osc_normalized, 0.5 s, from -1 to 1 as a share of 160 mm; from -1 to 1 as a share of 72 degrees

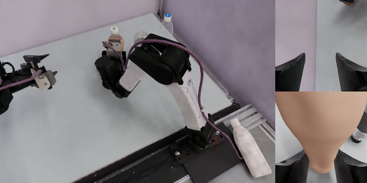R 469 -195 62, 86 -50 -12, -50 -86 3, 42. L 434 69 185, 37 -90 -24, -55 -1 -83, 59. Camera -119 -2 700, 50 -25 -83, -44 -90 0

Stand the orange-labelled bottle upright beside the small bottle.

[0.002, -0.005, -0.002, 0.000, 0.000, 0.000, 1.00, 0.000, 0.000, 0.000, 0.000, 0.000, 0.000, -0.38]
